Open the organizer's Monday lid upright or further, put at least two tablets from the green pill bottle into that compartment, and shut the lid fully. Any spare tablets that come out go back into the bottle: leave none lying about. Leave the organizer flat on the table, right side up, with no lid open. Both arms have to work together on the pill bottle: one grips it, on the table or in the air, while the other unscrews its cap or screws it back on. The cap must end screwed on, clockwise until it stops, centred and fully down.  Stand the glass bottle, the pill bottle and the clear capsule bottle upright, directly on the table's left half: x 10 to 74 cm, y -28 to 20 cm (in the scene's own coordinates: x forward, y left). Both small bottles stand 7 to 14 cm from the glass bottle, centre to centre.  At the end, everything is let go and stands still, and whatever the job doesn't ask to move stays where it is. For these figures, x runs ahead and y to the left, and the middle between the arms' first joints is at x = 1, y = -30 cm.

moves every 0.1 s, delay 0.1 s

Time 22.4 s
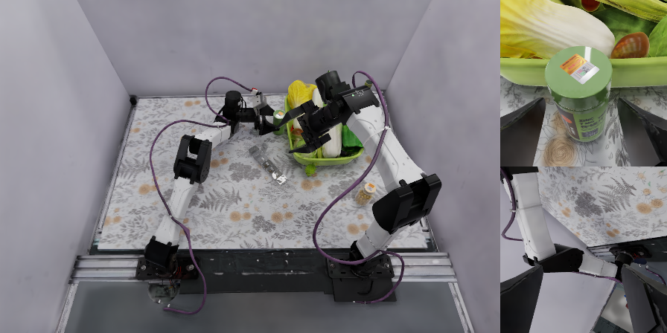C558 R521666374447581523546551428075 L521717436600506507507505400072

L509534502494498503500
L506534501493498503500
L504533501494497503500
L504533501494497502500
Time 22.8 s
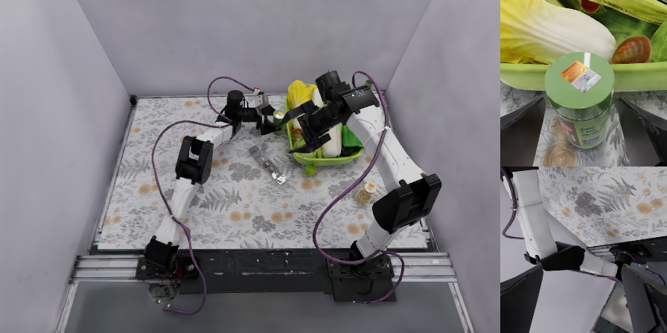C558 R521667374447581523546551428075 L523717436600507507506505400072

L503532501494497502500
L503531500494498502500
L503524500496499502500
L502510500
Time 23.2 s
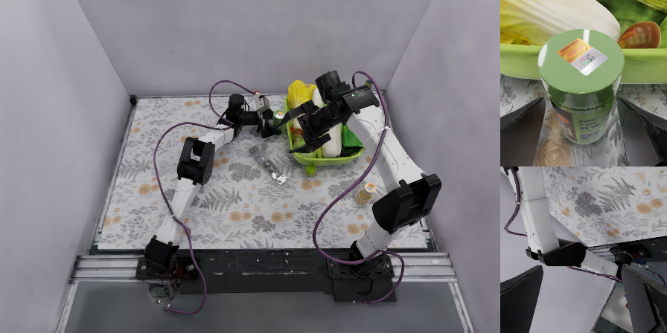C558 R521667374447581523546551428075 L523724436599509508508500400072

L501496502
L500489502
L500490502
L499494500
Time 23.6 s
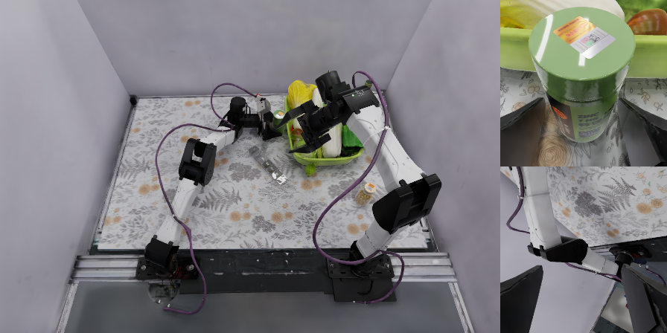C558 R521667374447581523546551428075 L524727436599510509509499400072

L499495500
L499495500
L499495500
L499495500
L499495500
L499495500
L499495500501500499460
L499495500501500499460
L500495500501500499460
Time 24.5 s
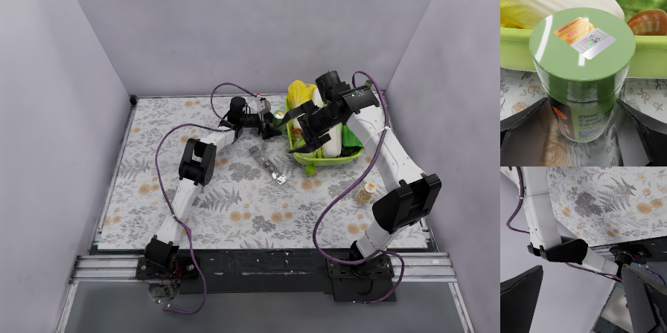C558 R521667374447581523546551428075 L524727436599510509509499400056

L499495500501500500460
L500496500501500500460
L500496500501500500460
L500496500
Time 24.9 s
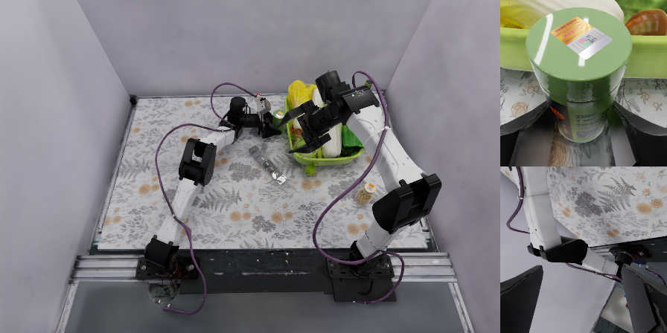C558 R521667374447581523546551428075 L524727436599510509509499400049

L500496501
L499492501
L498488501
L495476500
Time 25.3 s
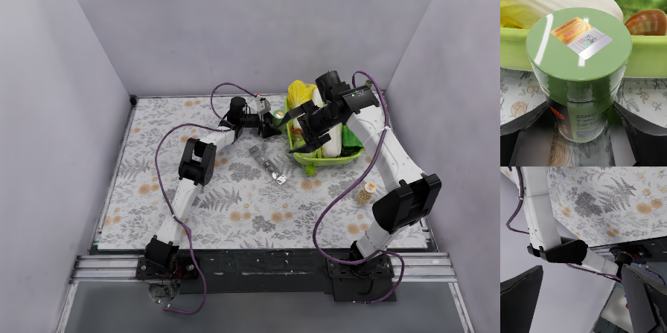C558 R521667374447581523546551428075 L524726436599510509509499400049

L493465499
L490458493503497500490
L487455489505493501490
L484462482508487502490
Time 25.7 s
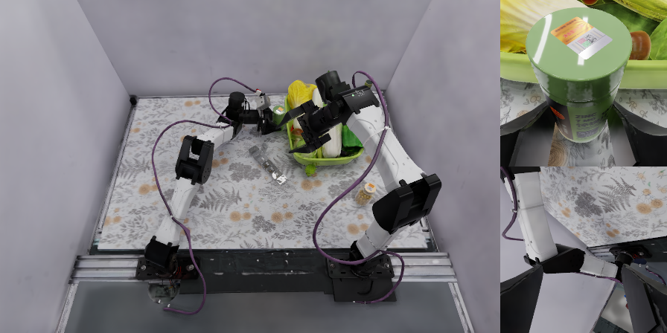C558 R521667374447581523546551428075 L522718434599511509509498400049

L484465483513482503490
L485472483516478503490
L485477485518476504490
L489482483519475504490
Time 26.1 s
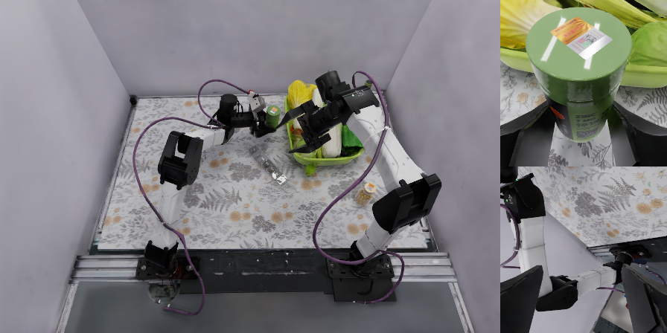C558 R521667374447581523546551428075 L515708424596514524524505403049

L490485483519475504490
L489485484519474504490
L486484486520473504490
L484485487520473503490
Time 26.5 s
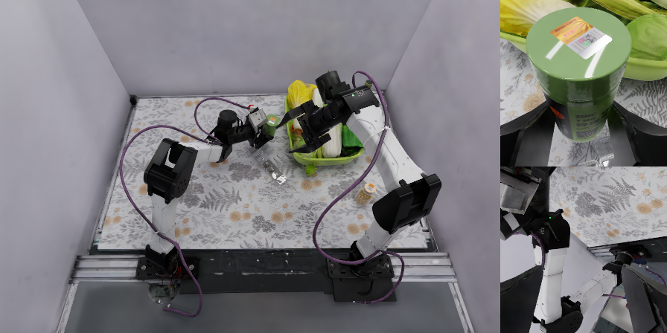C558 R521667375447581523546551428075 L512706413588517545542518411049

L483486487520472503490
L482488487520472503490
L481490486519472503490
L480490485519471503490
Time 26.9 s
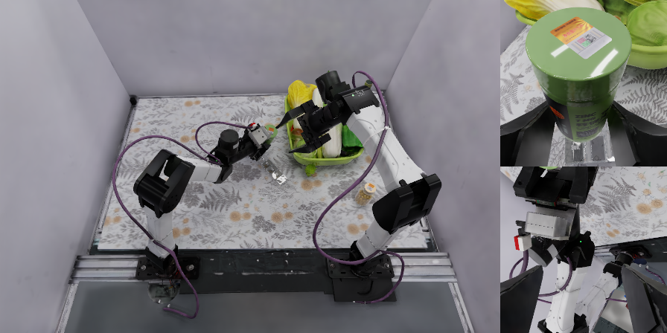C558 R521667375447581523546551428075 L508706404576515564557533425049

L478488485520471502490
R498502501 L477488484520471502490
R496505501 L476488483520470501490
R490516504 L475488484519471501490
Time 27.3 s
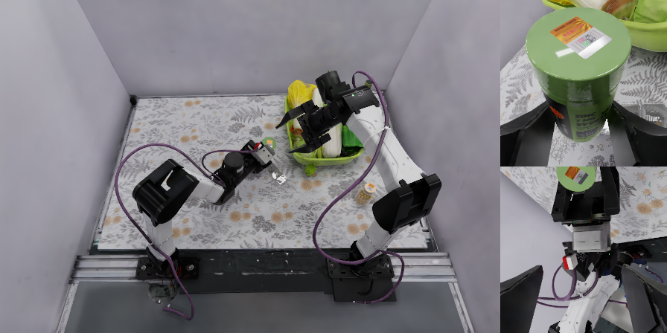C558 R521667375447581523546551428075 L504707394560510579567547443049

R485525506 L476488484518472500490
R479532508 L478491490515476499490
R472533510 L480497495511480499490
R476524510503500501500 L484504500506485499490
